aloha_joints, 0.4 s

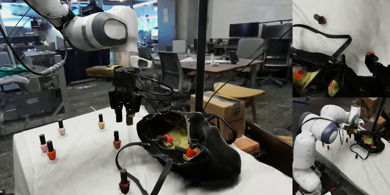R joints 6 23 4 -108 -9 122 2, 582 73 148, -14 -14 -98, -20 97 -11, 50. Camera 319 -477 421, 51 80 -31, 84 -55 -4
[0.104, 0.399, 0.066, -1.887, -0.154, 2.122, 0.041, 0.59]

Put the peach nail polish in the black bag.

[0.162, 0.670, 0.107, -1.479, -0.173, 1.788, -0.114, 0.59]
